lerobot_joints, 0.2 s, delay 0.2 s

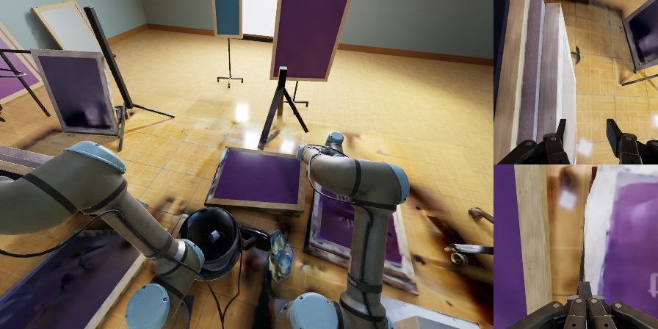R joints -97 -139 -74 -58 91 4, 724 -458 144, 1 0 -100, -20 -98 0, 0. L joints -23 -115 -47 -84 79 -16, 466 854 653, 35 31 -89, 93 -22 29, 50. Camera -109 -35 1099, 70 1 -72, 4 -100 2
{"right_j1.pos": -97.5, "right_j2.pos": -139.4, "right_j3.pos": -74.0, "right_j4.pos": -57.7, "right_j5.pos": 91.0, "right_j6.pos": 3.6, "right_grip.pos": 0, "left_j1.pos": -22.9, "left_j2.pos": -115.4, "left_j3.pos": -46.9, "left_j4.pos": -83.8, "left_j5.pos": 79.1, "left_j6.pos": -15.8, "left_grip.pos": 57}

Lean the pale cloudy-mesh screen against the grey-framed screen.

{"done": true}
